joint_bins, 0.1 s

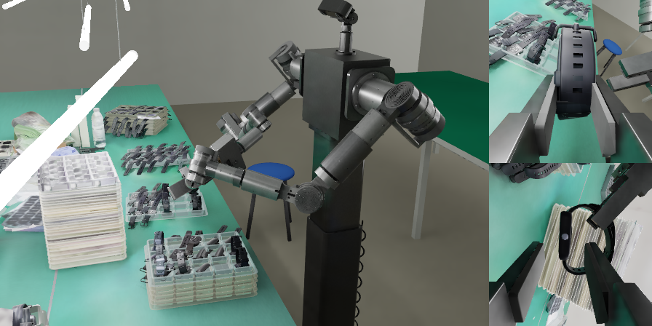R joints 139 -79 -146 -116 4 86 -48, 479 -70 211, 85 27 -45, 39 25 89, 26. L joints -131 -97 123 -65 -77 75 41, 538 -28 215, -16 -89 -42, -91 -2 41, 19. Camera 936 1619 903, -32 -88 -34, -94 34 0

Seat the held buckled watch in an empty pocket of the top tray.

128 128 129 126 128 130 128 121 128 128 128 128 128 128 128 39
